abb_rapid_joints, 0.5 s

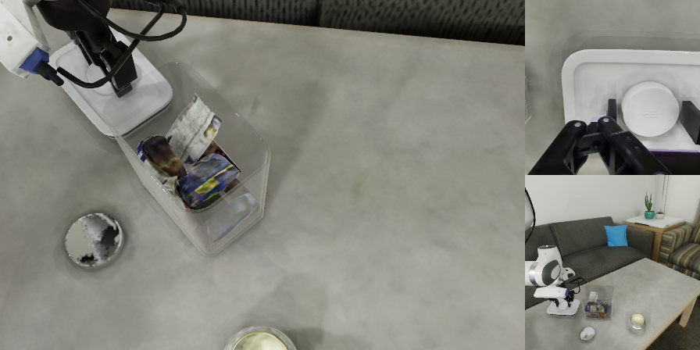R joints 18 78 2 -93 -20 172 0, 504 224 39, 1 0 -100, -62 79 -1, 63. Camera 681 -205 579, 2 45 -89, 100 -5 -1
MoveAbsJ [18.3,78.2,2.4,-92.6,-20.4,172.4,-0.4], vmax, fine, tool0;
g_MoveTo 63.5;

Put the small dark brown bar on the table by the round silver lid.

MoveAbsJ [16.5,61.0,3.7,-108.4,-20.8,170.5,-0.5], vmax, fine, tool0;
g_MoveTo 49.8;
